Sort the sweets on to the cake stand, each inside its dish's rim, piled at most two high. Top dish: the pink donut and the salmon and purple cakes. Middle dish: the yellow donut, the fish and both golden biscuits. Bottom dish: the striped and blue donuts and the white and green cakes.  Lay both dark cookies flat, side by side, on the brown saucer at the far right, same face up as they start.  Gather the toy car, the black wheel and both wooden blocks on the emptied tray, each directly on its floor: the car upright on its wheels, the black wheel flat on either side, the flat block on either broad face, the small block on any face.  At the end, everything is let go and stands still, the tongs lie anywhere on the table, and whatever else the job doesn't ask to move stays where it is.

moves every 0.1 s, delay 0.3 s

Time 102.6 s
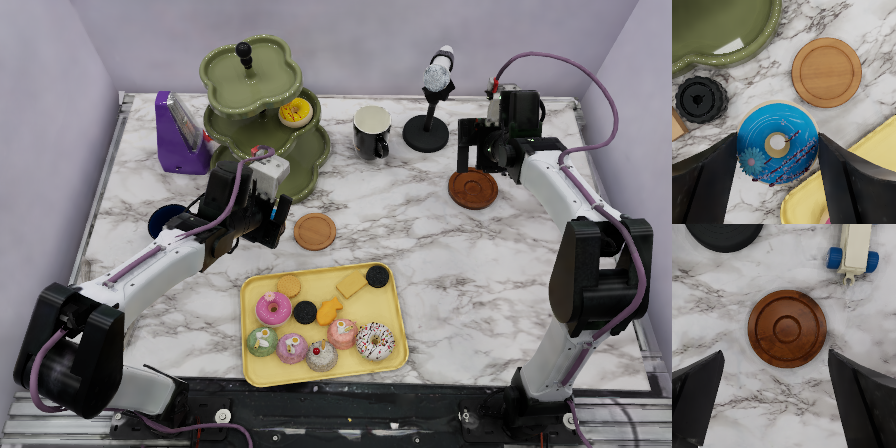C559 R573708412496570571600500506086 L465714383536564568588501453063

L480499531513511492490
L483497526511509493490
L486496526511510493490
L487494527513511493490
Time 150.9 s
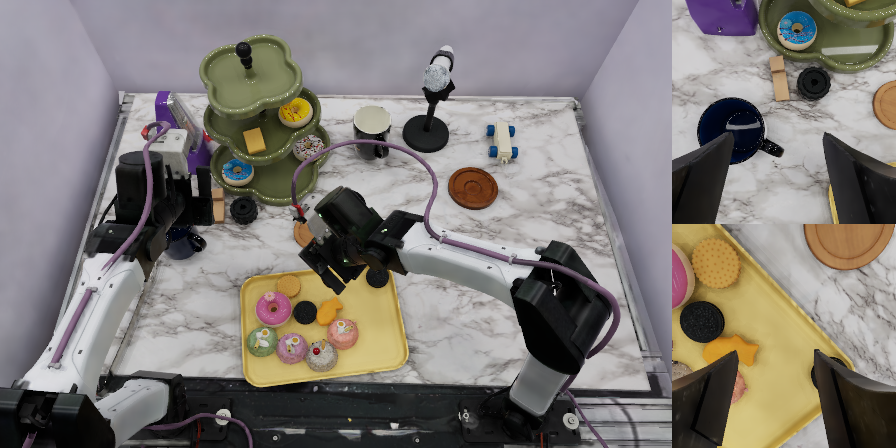C559 R497720353455584530556500583063 L435693378505556583600500494074

R478503481498493497500 L502500499
R484503486498495497500
R489503489499497497500
R490503490499498498500
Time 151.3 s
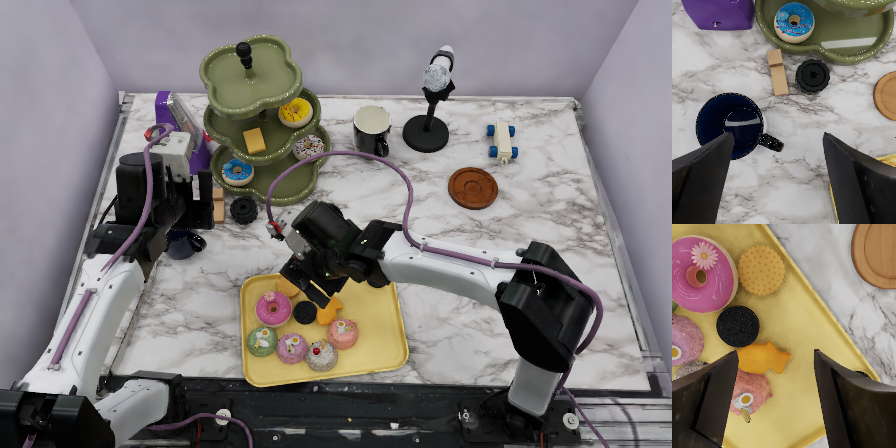C559 R491721348454585527550500586063 L436694377507558582600500492074

R491504490
R490504490
R490503492
R489502493
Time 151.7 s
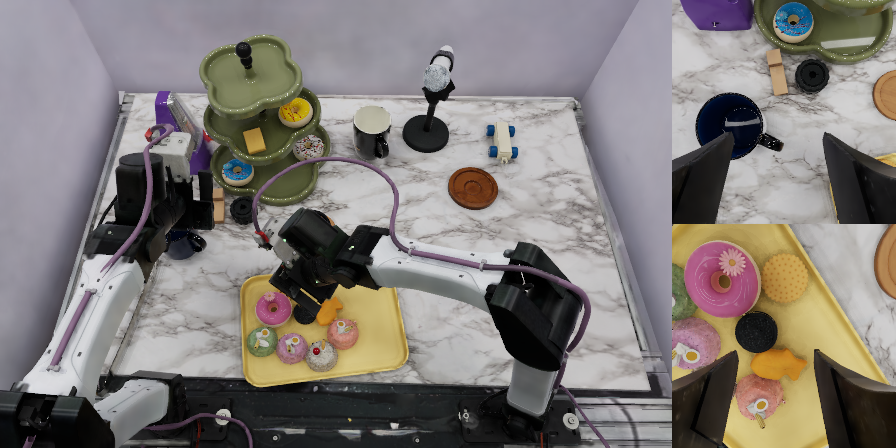C559 R488721345454585524547500588063 L436694377507558582600501491074

R489501494499501499500
R492501496
R494501498
R497501498
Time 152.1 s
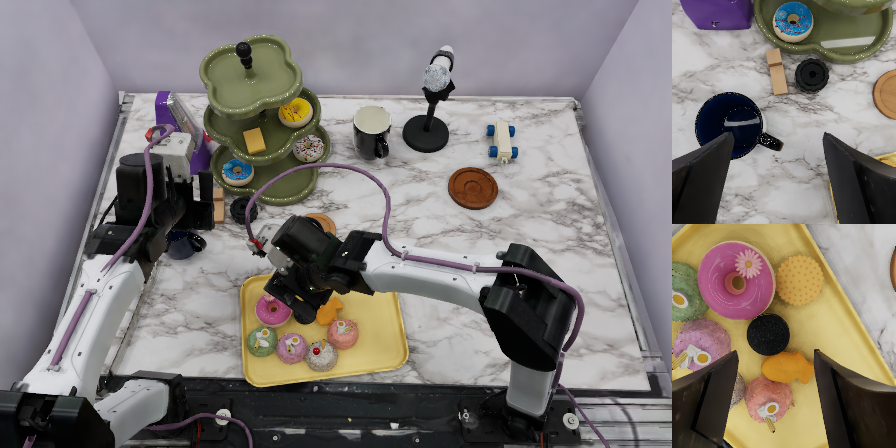C559 R486722343454586523546500589063 L436694377507558581600501491074

R498501498
R498500498
R498501498
R498501498
R499501498
R501501498
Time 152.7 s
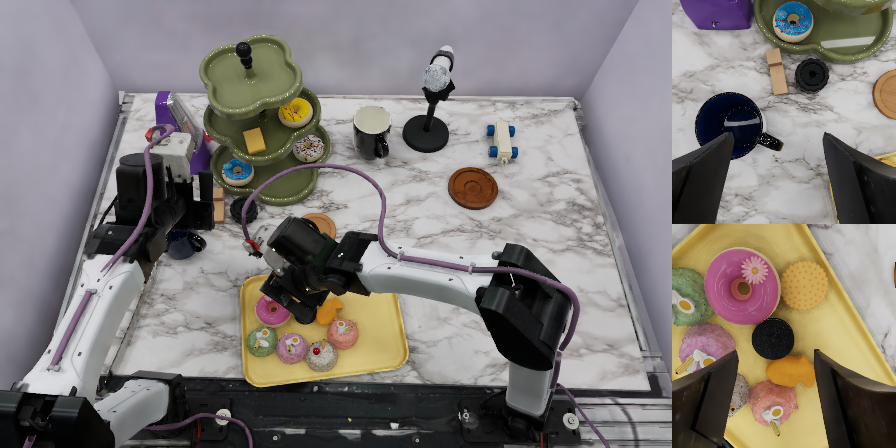C559 R484722342454586523546501589063 L436694377507558581600501491074

hold
hold
hold
hold
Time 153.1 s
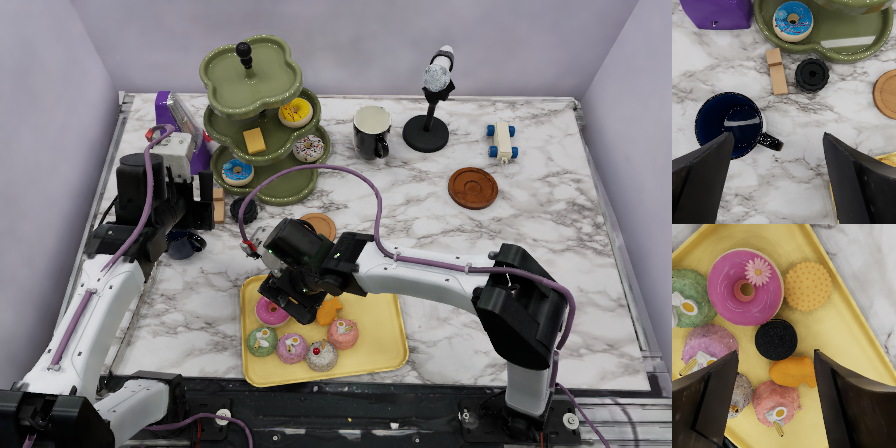C559 R484723342455586523546501589063 L436694377507558581600501491074

hold
R499506500
R498513499500499500500
R498519500
R498525499
R499522499
R502523498
R502521498
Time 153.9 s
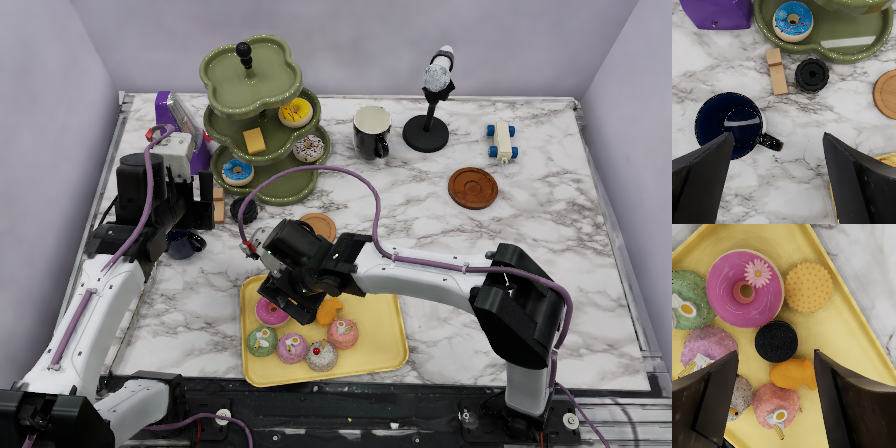C559 R483724342455586523547501589063 L436694377507558581600501491074

R502521498
R502519498
R502518498
R503518498
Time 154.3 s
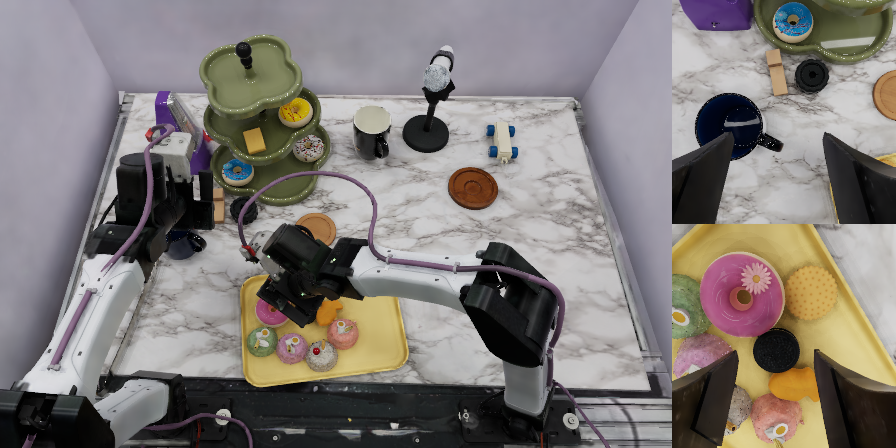C559 R483728342455586523546501589063 L436694377507558582600501491074

R503518498
R504519497
R504519497
R504516497
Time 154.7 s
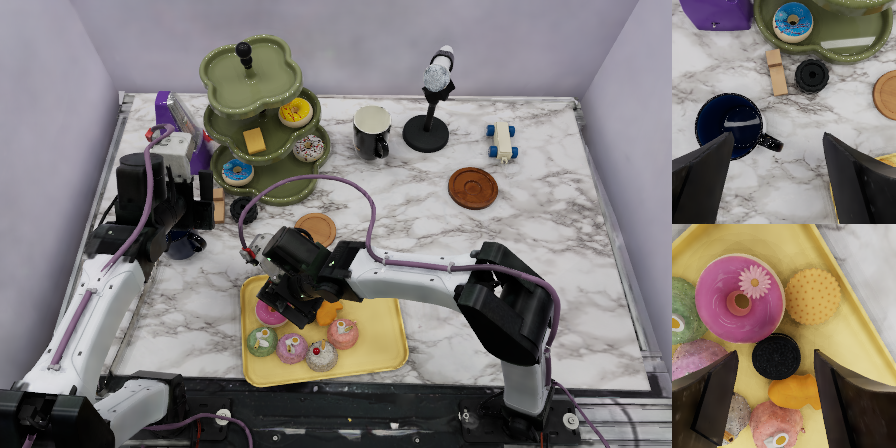C559 R482730342455586523547501589063 L436694377507558582600501491074

R504514497
R504512498
R505511497
R505511497
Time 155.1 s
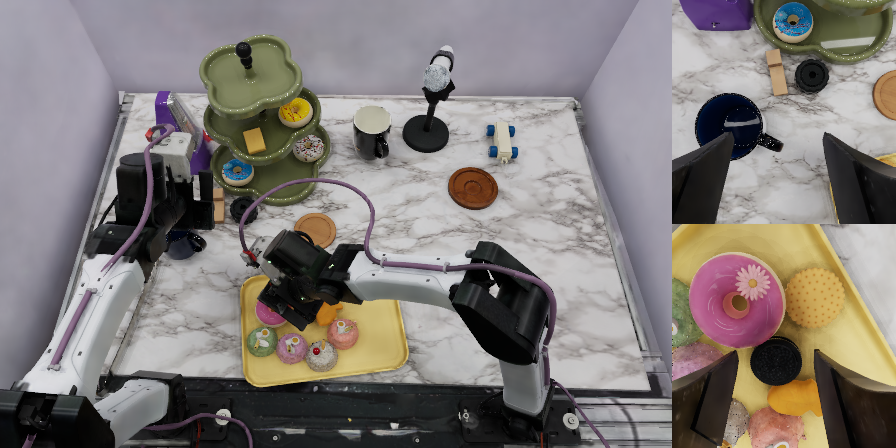C559 R482732342455586523547501589063 L436694377507558582600501491074

R505512497
R505510497
R502506499
hold
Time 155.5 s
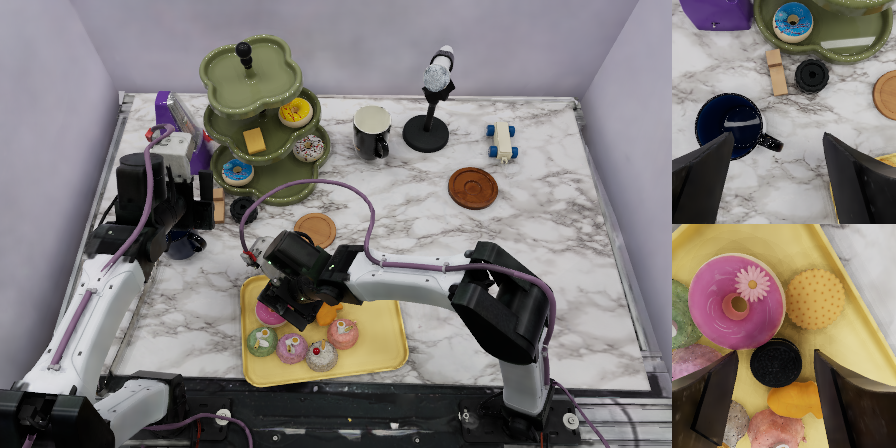C559 R482733342455586523547501589063 L436694377507558582600501491074

hold
hold
R500499500500499500460
R501500500500499500460
